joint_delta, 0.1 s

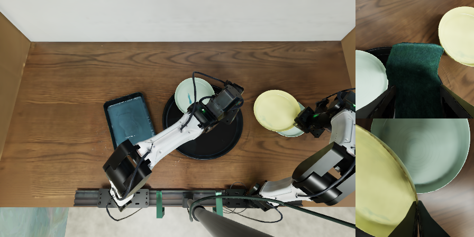R joints -40 100 74 -59 -14 4, 281 -435 113, 20 13 -97, -66 -71 -23, 3. L joints -51 108 87 -26 -2 -16, 331 -151 182, 45 -50 -74, -61 -78 15, 51. Camera 36 35 922, 31 0 -95, 0 -100 0

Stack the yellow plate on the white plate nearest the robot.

R454546537481472473497 L500500500500500500459
